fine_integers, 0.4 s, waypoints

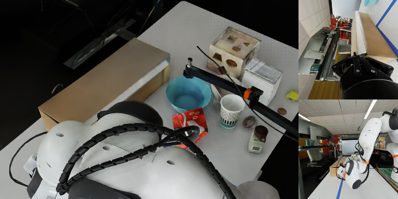R 646 -100 147, 52 -85 -9, -18 0 -98, 4. Camera 3 344 1132, 39 -53 -76, -80 -59 0
64633,-10005,14721,-7394,20106,-19194,383

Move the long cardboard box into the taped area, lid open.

53555,-2852,15763,-9272,18556,-17747,7
